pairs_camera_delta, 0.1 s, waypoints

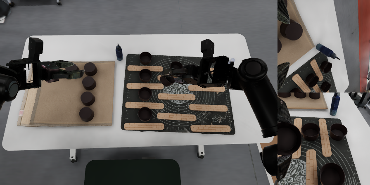R 124 -64 842, -59 2 80, 78 27 57, 62. L -256 -109 836, 63 -21 75, 75 43 -51, 79. Camera 854, 2 -38 -93

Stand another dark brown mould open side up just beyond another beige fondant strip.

R: position x=+36 y=+5 z=+19 rotation rx=+6.2 ry=+10.4 rz=-7.3 grip=-11 | L: position x=-36 y=-13 z=+22 rotation rx=-1.9 ry=-10.8 rz=+5.6 grip=+1
